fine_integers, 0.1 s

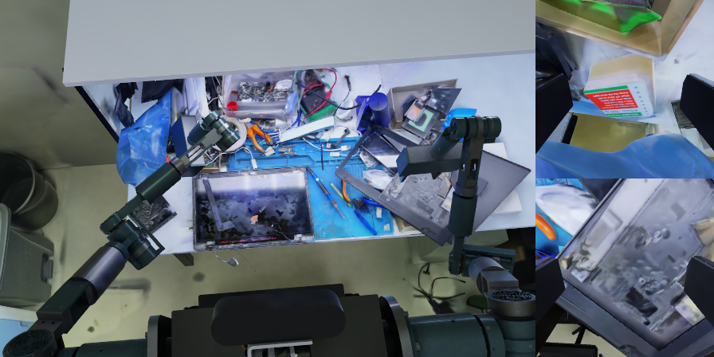R 424 -417 131, 1 0 -100, 2 -100 0, 80. L 557 258 42, -1 50 -87, -99 -15 -8, 74. Camera 7 12 1297, 35 -2 -94, -8 -100 -1
42414,-41668,13146,31407,292,109,8000,55655,25777,4204,-20704,17451,4716,7409

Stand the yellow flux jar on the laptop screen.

42218,-41571,13048,31401,302,92,8000,55674,25852,4026,-20663,17454,4748,7251
